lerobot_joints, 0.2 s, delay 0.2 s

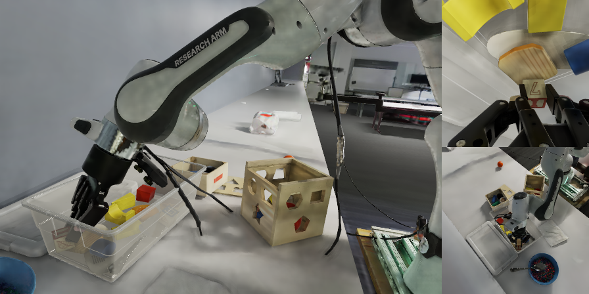R joints 17 34 1 -99 31 156 -58, 727 245 42, 32 34 -88, -76 65 -2, 30. Camera 365 607 357, 23 -93 -29, -96 -26 8
{"j1.pos": 16.6, "j2.pos": 33.9, "j3.pos": 0.6, "j4.pos": -99.0, "j5.pos": 31.2, "j6.pos": 155.5, "j7.pos": -57.6, "grip.pos": 34}

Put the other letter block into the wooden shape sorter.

{"j1.pos": 16.5, "j2.pos": 23.4, "j3.pos": -1.0, "j4.pos": -107.0, "j5.pos": 29.6, "j6.pos": 152.6, "j7.pos": -55.9, "grip.pos": 0}
